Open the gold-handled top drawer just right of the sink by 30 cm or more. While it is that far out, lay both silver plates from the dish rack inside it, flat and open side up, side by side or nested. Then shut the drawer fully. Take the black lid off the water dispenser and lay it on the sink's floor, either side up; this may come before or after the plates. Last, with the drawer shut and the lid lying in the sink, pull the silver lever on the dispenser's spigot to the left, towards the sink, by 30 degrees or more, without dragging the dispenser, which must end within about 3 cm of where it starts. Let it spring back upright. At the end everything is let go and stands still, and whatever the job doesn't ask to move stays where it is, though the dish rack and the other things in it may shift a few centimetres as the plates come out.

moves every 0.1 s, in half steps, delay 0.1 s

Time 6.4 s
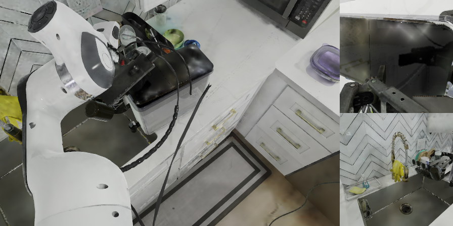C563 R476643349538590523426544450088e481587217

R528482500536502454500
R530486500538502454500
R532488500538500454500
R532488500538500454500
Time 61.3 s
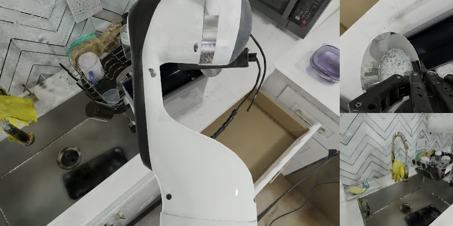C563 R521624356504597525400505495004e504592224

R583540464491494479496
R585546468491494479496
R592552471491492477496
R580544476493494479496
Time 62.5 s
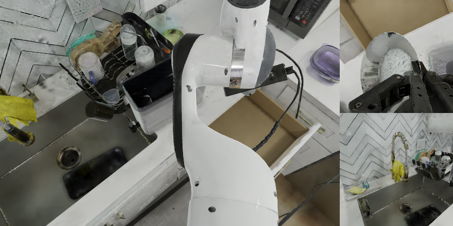C563 R549645351519597516404522481004e509594224

R567560492496494485496
R569562493496492485496
R576566491494492483496
R564556492496494485496
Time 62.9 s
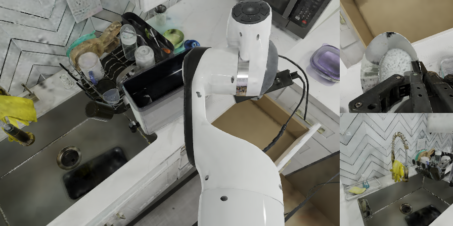C563 R558654351523596514406526476004e512595225

R565558492496494485496
R567560492496492485496
R575566493496490483496
R563554494496492485496
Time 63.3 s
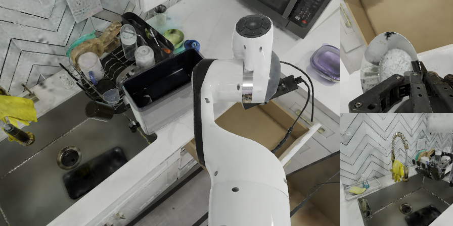C563 R566663351528595512409530472004e515598227

R563558494496492485496
R565560494496492485496
R571564495496492483496
R561554496496492487496
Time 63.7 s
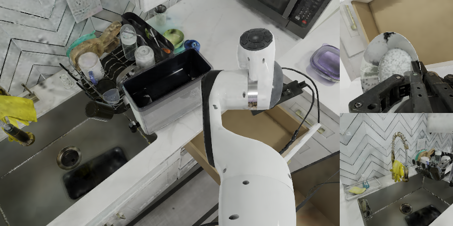C563 R575672351532594511412534467004e519601229

R561556498496492487496
R563558500496492485496
R568562500496490483496
R558550501496492485496
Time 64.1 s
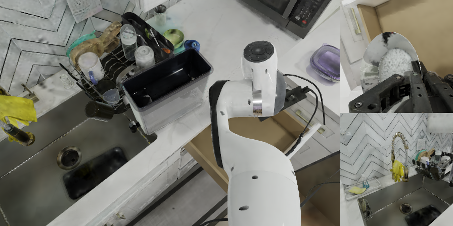C563 R584682350536593509415537463004e522604231

R558554501496492487496
R562556504496492485496
R570560507496490485496
R560550507498492488496
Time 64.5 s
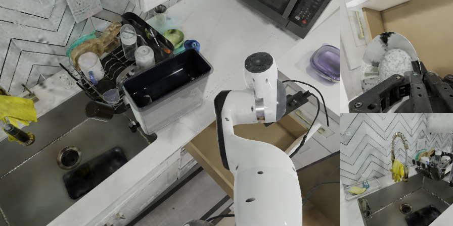C563 R592692350541591508419541457004e526609234

R558558507498492488496
R556562507498494488496
R558570507498492488496
R547558508499494490496
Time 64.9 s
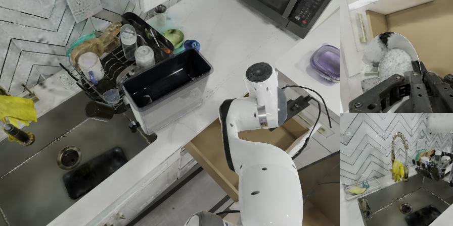C563 R600702350545589507423543453004e529614236

R543564509499494490496
R541568509499496490496
R541576509499496490496
R535564508501496492496
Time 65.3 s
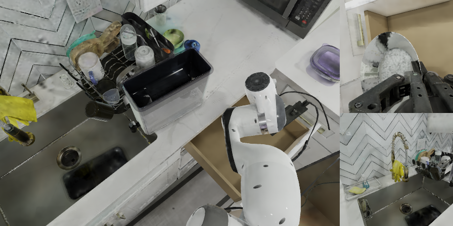C563 R604712350547588507425544450004e531619239

R531570508503498492496
R527574507503500494496
R523582507503500494496
R519568508505502495496
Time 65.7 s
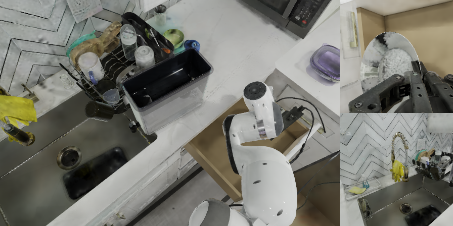C563 R607723350548588506427544448004e533626242

R517572508505502495496
R515574508505504495496
R513582508505504495496
R511568507507504495496
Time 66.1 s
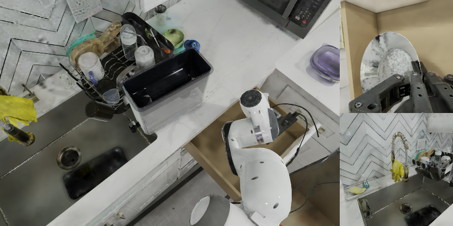C563 R608736350548588506427544447004e535632244

R511568507507504495496
R513560508507504495496
R513554506505504495496
R513546508505504495496
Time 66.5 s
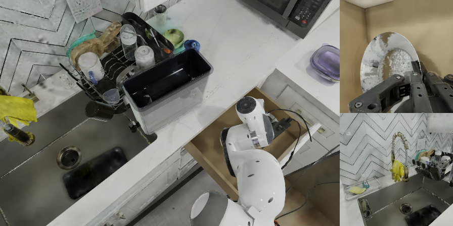C563 R607747350548587506427544447004e536639247

R513538508507502495496
R513530508507502495496
R513522506507504495496
R514516504504504497496
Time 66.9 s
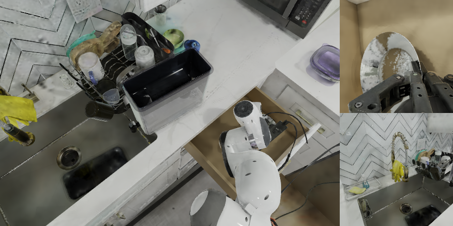C563 R608754350548587507428544447004e536643248

R512514503504504497496
R512514503504504497496
R510516503504502497496
R510516503504502497496
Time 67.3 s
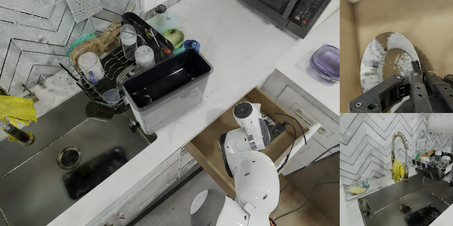C563 R608756350548587506427544447004e536646249

R510512503504502497496
R508510501504504497496
R506510499504504497540
R506510499504504497540
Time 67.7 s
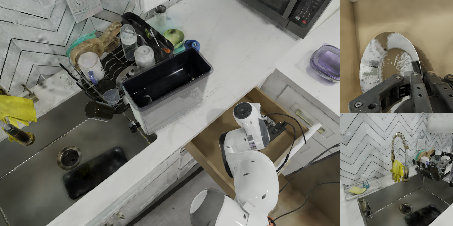C563 R608757351549587507428545447006e536647249

R506508499504502497540
R508504499504502497531
R508502499504502497523
R504500499502502498513
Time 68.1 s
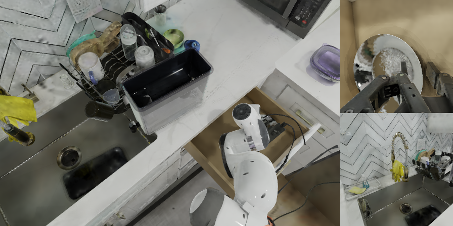C563 R609758351550586507428546448038e536647250

hold
hold
hold
hold
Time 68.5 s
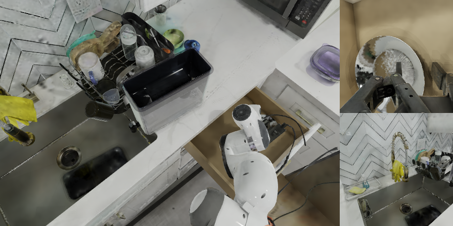C563 R609758351550586508428547449046e536647249

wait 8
R488472497
R476444495
R477406487
R479374477
R488352464
R494342451497504506500
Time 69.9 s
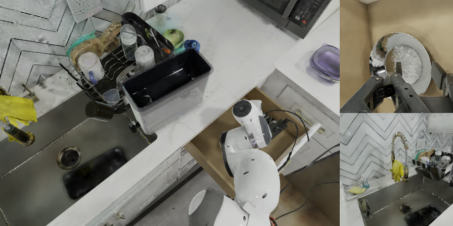C563 R609746353552585510429549449046e535639248

R487340442497506508500
R475340440497506510500
R447348443499508512519
R424354448502510514519
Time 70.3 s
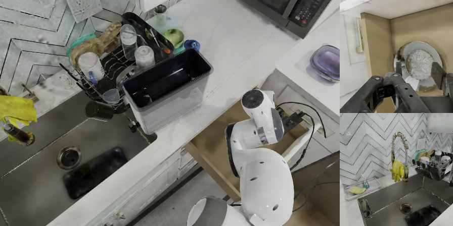C563 R610720349553584510427551454049e531622241

R397366455504514515517
R380376457506518517507
R368384457508522517500
R364388459510524515500
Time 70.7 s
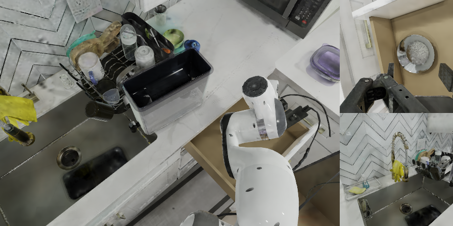C563 R600702347549586511422549461066e525609234

R366390459512526516500
R368390459512526516500
R368390459512526516500
R370388460512526514500
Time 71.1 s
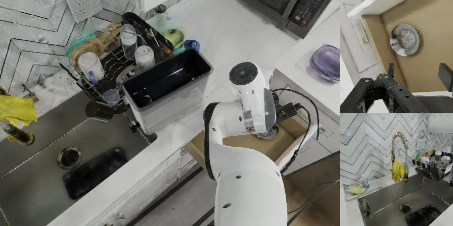C563 R582685345545589513415547475065e515598227

R370390462512526514500
R370390464512526514500
R369390468512526514500
R369390469512526514500
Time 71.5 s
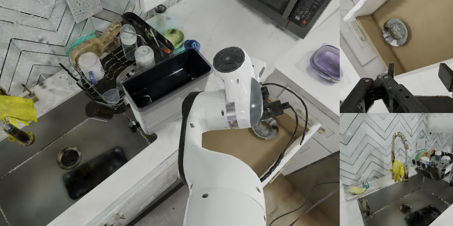C563 R563666343541590516410542493065e503589218

R367394471512526514500
R366396473514526514500
R362402477514526514500
R359408480514526514500
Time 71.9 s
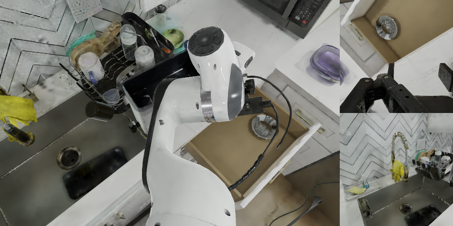C563 R548651341539590518408538507065e494585212

R367428487512524514500
R378444493512522514500
R387456498510520515500
R417470500506514513500
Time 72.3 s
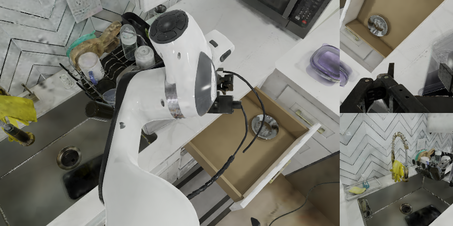C563 R530640340537590522408532523065e487583207

R417476504506514513500
R410478507508516513500
R396478509508518513500
R411482505506512513500
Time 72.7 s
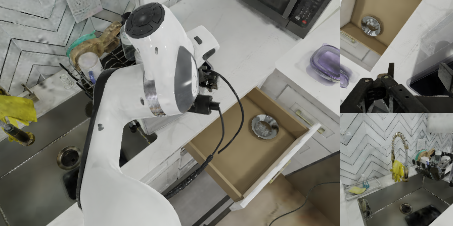C563 R520636341535590524409527533065e485583206

R406484506506512513500
R406486508506514513500
R396488511508518513500
R410492509505512511500
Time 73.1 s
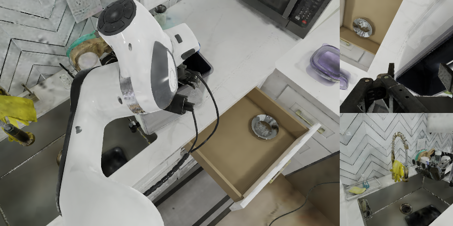C563 R508634343534590527412521542065e483583205

R410496513507514511500
R409498517507514511500
R403500520509518511500
R419500520505512509500
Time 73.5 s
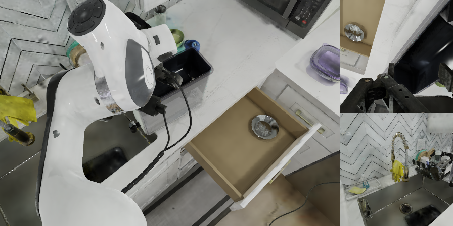C563 R494633345532590530415513552065e482583206

R415500522505512509500
R412500523507514509500
R402500528509516511500
R419502522505512509500
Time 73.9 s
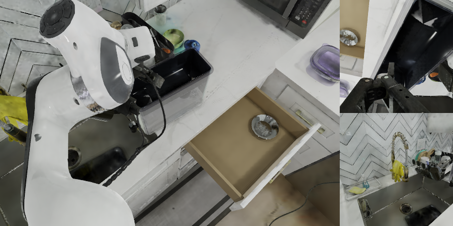C563 R484633347531589533419507558065e481583207

R415502522505514509500
R414500524507516511500
R402500528509518511500
R419500522505512511500
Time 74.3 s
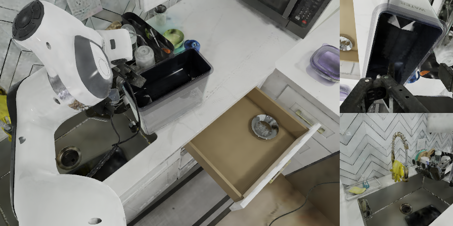C563 R472633350531588536424501565065e481584210

R418506528505512511500
R417510534505514511500
R408516539507516511500
R423514533503512510500
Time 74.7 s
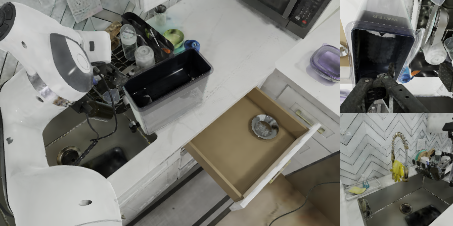C563 R461634353531587539430494571065e482586215

R432528542503512510500
R443536553503512510500
R444546564503512508500
R453540553499508508500
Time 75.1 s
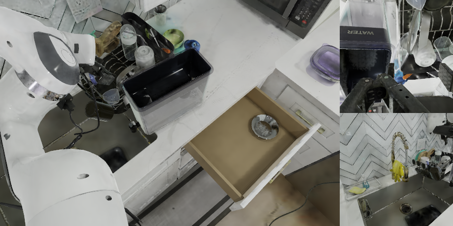C563 R451639360531586541435487575065e482590224

R463548558499506508500
R472552561499506508500
R476556565499506506500
R479548558499504506500
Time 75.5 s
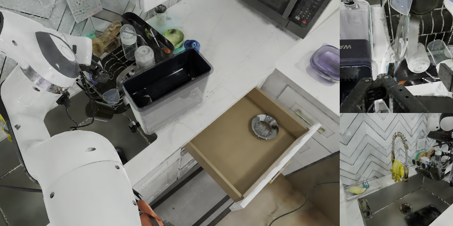C563 R447646366531586541438485577065e482595232

R483548552
R491542543
R497536538
R498532534
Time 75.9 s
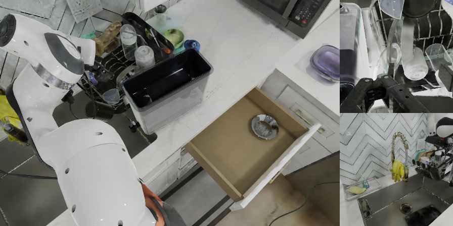C563 R446653372531586541440484578065e481600239

R499526528
R497520524500500502500
R495518522
R493516521
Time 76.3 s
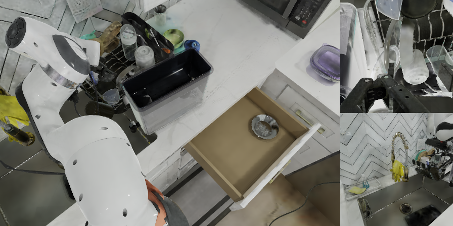C563 R447658375531586540440484578065e482602242

R493516521
R495516522
R496512518
R496506516
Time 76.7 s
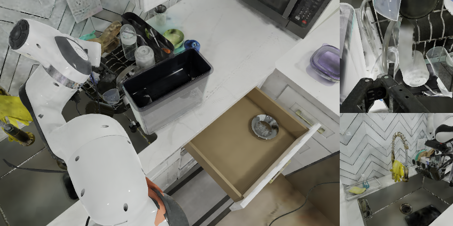C563 R447660377531586540440485579065e481603243

R494502513
R493498511
R493498509
R493500509
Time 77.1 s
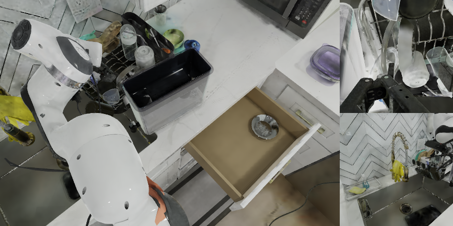C563 R447661377531586541440484579065e481604244

R495502507
R497502506
R500502504
hold
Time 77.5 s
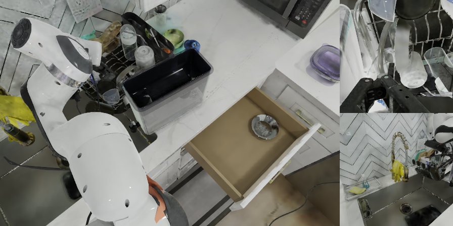C563 R446661378530586541440483579065e481604244

hold
R502498498
R502498496
R502498496
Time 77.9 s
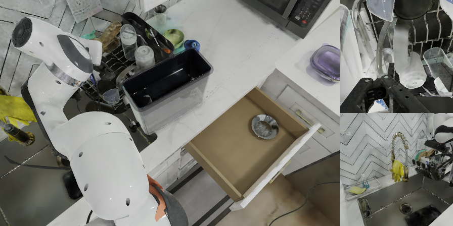C563 R446661379529586541440483578065e481605245

R502500496
R502500496
R502500496
R500500496
R508514503
R513528510
R518542516
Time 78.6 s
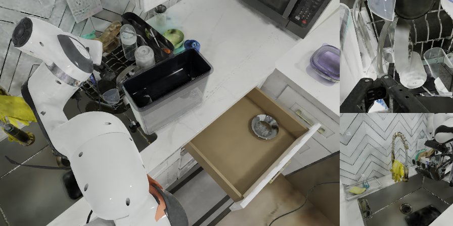C563 R447661379530586540440484578065e481605245

R520552521
R517550522
R514544520
R510538517
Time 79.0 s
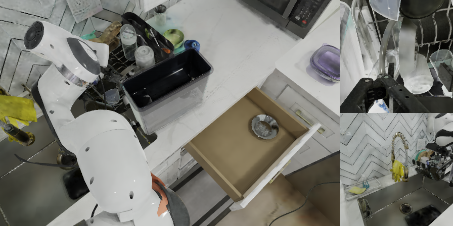C563 R450668381531587539441486579065e482607247

R510532513
R508530515
R506528515
R504528517
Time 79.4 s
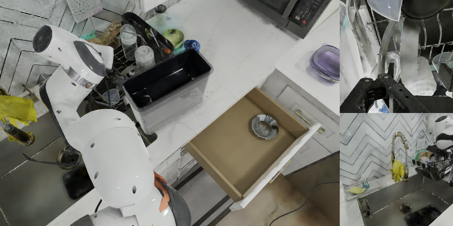C563 R452672383531587539440486579065e483609248

R502528518
R495528526
R490528533
R485530538
